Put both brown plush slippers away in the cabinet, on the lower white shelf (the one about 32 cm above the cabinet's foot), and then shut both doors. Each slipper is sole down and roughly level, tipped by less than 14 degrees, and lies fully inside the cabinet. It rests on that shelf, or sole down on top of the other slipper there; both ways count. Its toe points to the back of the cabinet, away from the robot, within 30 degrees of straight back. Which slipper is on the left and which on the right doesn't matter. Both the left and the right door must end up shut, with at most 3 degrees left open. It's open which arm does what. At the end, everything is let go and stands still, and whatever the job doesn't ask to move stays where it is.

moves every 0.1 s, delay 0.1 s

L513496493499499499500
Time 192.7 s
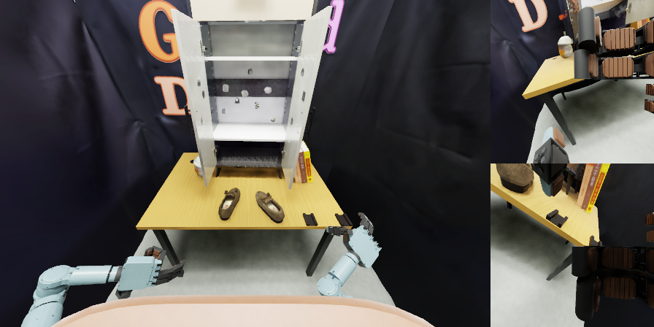C534 R610659356475571566404490474145e604627258 L406678329464544582593511535147e393632245 E500534

L527491487499497497495
L540487479498497495490
L548484474497496495495
L551484474498496495496
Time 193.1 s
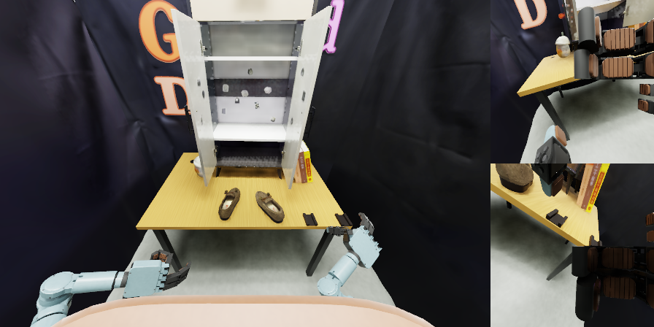C534 R610659356475571566404490475145e604627258 L419674322463548579592509538137e402633238 E500534

L551484474498496494500
L551483473497495494495
L551483473497495495500
L550484473498496495496
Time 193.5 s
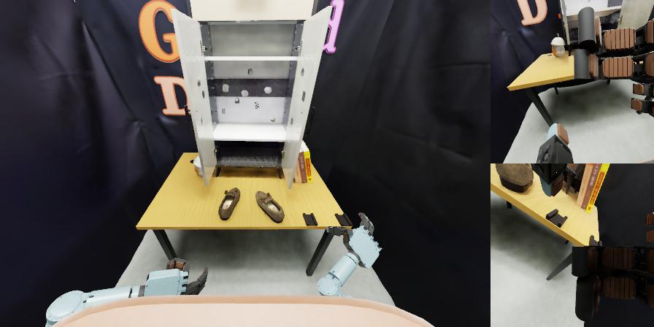C534 R610659356475571566404490475145e604627258 L442667310462554575590503544126e421630223 E500534

L550484473497496494500
L551484473496495494495
L551483473497495494500
L550483473497495494495e519465462
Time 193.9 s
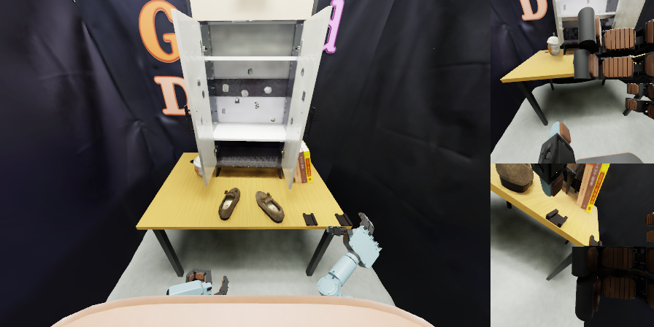C534 R610659356475571566404490475145e604627258 L465660298462560570587498549115e437619209 E500534

L550484472496495494500e509466463
L542487476497497495500
L533490482497498496500
L517495491498498498500e496492489
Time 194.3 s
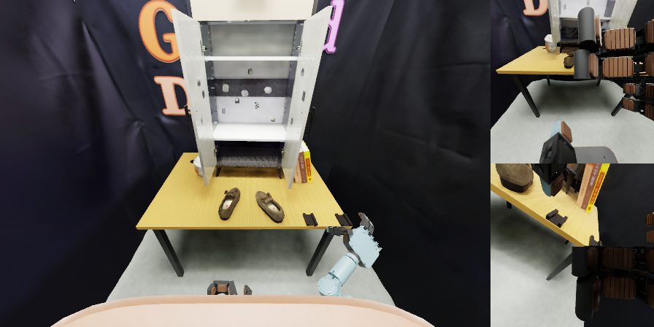C534 R610659356475571566404490475145e604627258 L485653288463566566584494554108e443605195 E500534

L503499498e491503495
hold
hold
hold
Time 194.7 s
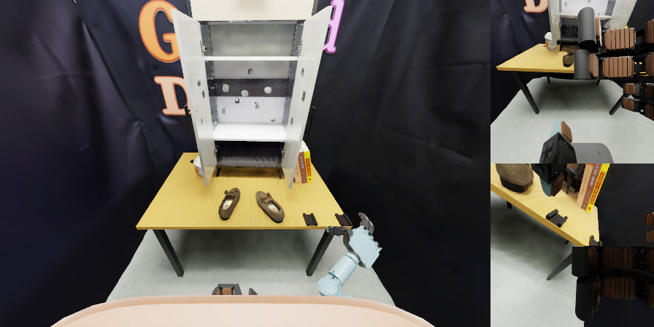C534 R610659356475571566404490475145e604627259 L487653286462567564583494556108e443603193 E500534

B505498500
B509496500
B514494499
B516493499
B517492499
B517492499
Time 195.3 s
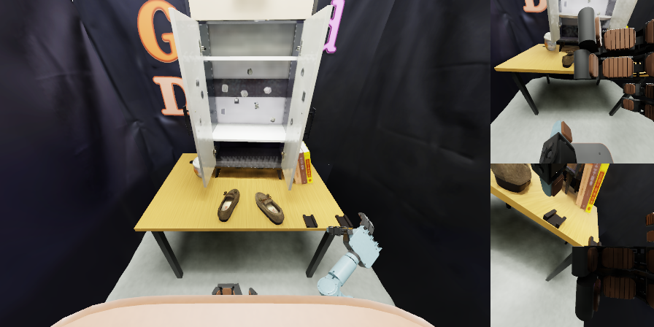C533 R610656358475571566404490475145e603625261 L487650289463567564583494555108e442600196 E500534

B517491499
B517491499
B517491499
B517491499
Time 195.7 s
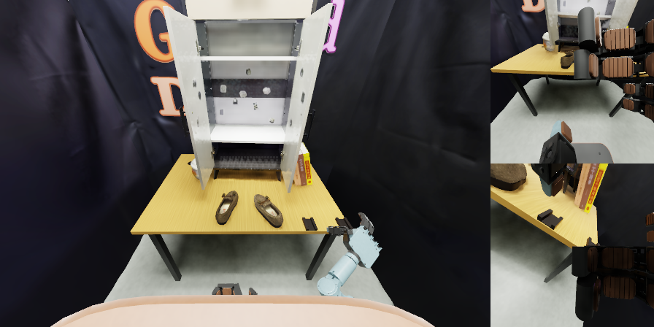C533 R609658357475571566404490474145e603627259 L486652287462567564583494556108e442603193 E500534

B517492499
B517492498
B517492498
B516492498
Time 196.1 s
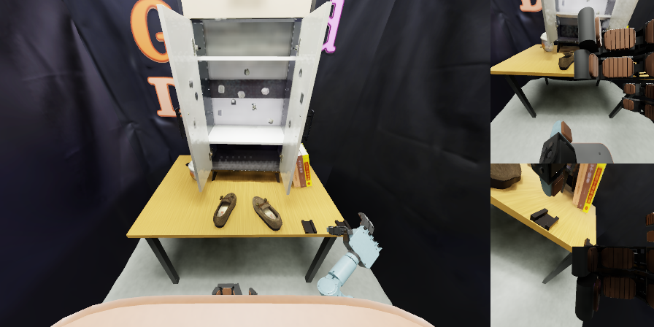C535 R608659350476571566403490476145e600627253 L484653283464567565584494554108e437603191 E500534

B516491499
B516491499
B517491499
B517491498
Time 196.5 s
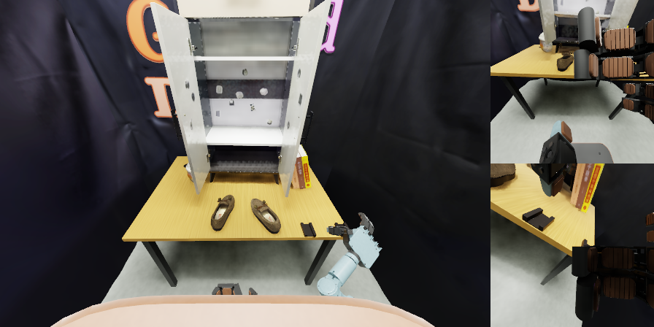C534 R610657352476571566404490476145e602625254 L486650284463567564584494555108e440601191 E500534

B517492498
B517492498
B517492499
B517492499
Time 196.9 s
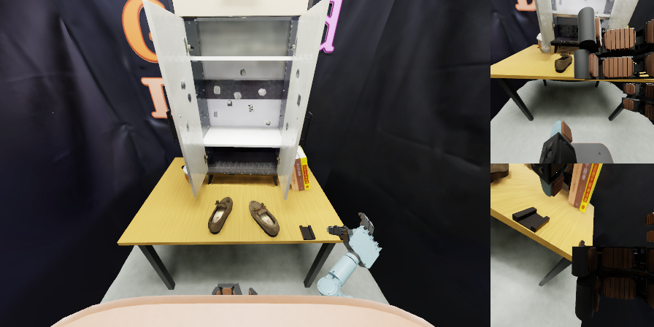C534 R611656354476571566404490475145e604624256 L488649285463567564583494555108e443600192 E500534

B517491499
B517491499
B517491498
B517491498
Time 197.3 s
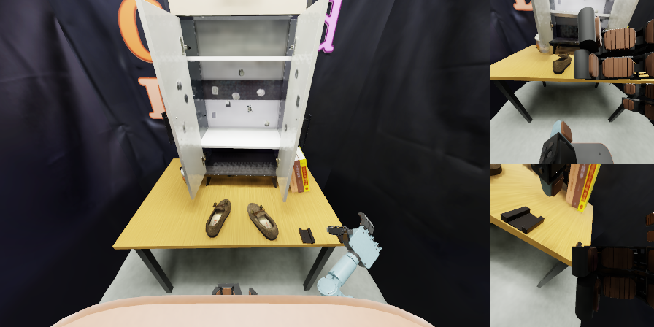C534 R609657352476571566404490475145e602626255 L486651284463567564583494555108e440601190 E500534

B517492498
B517492498
B517492499
B516491499
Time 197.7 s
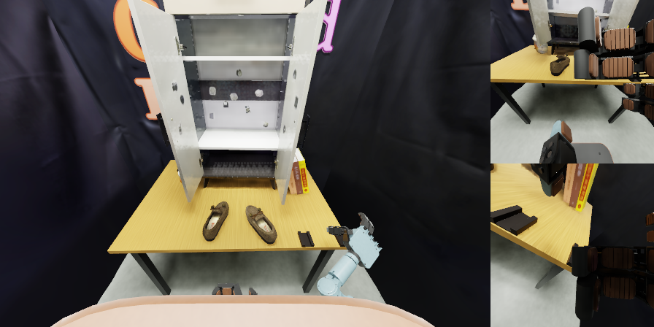C533 R609658355476571566404490475145e602627258 L485652286463567564583494555108e440602193 E500534

B516491498
B516491498
B517492498
B517492499
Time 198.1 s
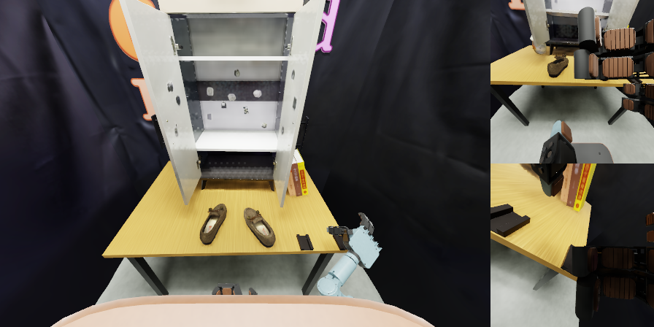C534 R610660355476571566404490475145e603628258 L487653287463567564583494555108e441604194 E500534

B517492499
B517491499
B517491499
B517491498
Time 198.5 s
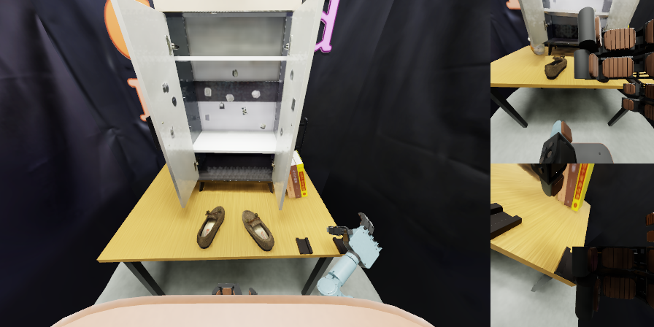C534 R608659356476571566404490475145e601627259 L484652288463567564583494555108e439603195 E500534

B517492498
B517492498
B517492499
B517492499
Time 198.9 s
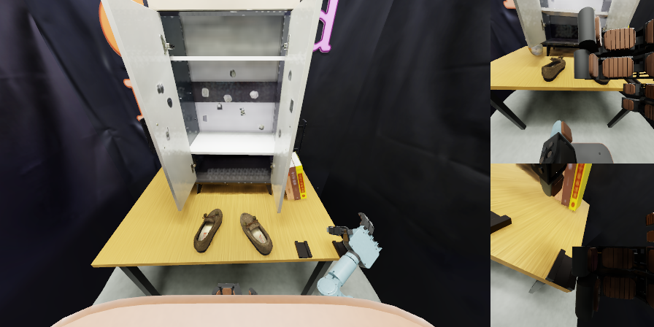C534 R612657352476571566403490476145e604626255 L488651285463567564584494554108e442601192 E500534

B517491499
B517491499
B517491498
B517491498
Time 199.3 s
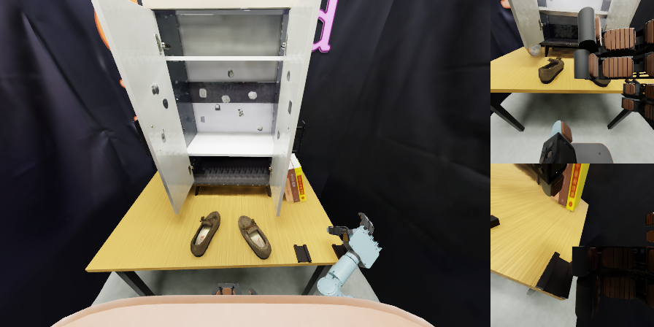C534 R607656356476571566404490475145e600625258 L484650287463567564583494555108e438600194 E500534

B517492498
B516492499
B516492499
B516492499
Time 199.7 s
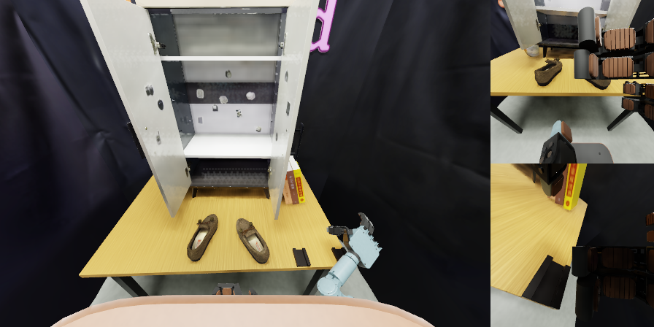C534 R610665352477571566403490477145e601634255 L486659286464567565584494553108e438609194 E500534

B517491498
B517491498
B517491498
B517491499
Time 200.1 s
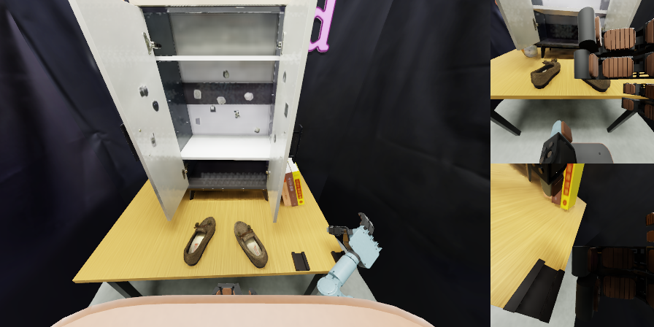C533 R608659356476571566404490475145e601627259 L485653288463567564583494555108e439603194 E500534

B517492499
B517492499
B517492498
B517492498
